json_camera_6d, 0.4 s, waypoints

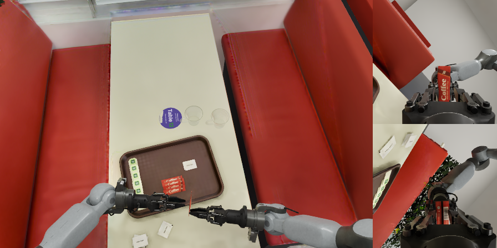R 21 316 1107, -99 -11 2, -4 13 -99, 24. L -15 282 1104, 100 4 -3, -3 14 -99, 39. Camera 1308, -1 -50 -87
{"right": {"position": [0.021, 0.316, 1.107], "rotation": [-0.106, 0.986, 0.130, -0.039, 0.127, -0.991], "gripper": 0.024}, "left": {"position": [-0.015, 0.282, 1.104], "rotation": [0.032, -0.989, -0.143, -0.031, 0.142, -0.989], "gripper": 0.039}}

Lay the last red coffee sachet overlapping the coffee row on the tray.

{"right": {"position": [0.021, 0.316, 1.107], "rotation": [-0.106, 0.986, 0.130, -0.040, 0.127, -0.991], "gripper": 0.000}, "left": {"position": [0.003, 0.287, 1.103], "rotation": [0.036, -0.989, -0.144, -0.033, 0.143, -0.989], "gripper": 0.040}}
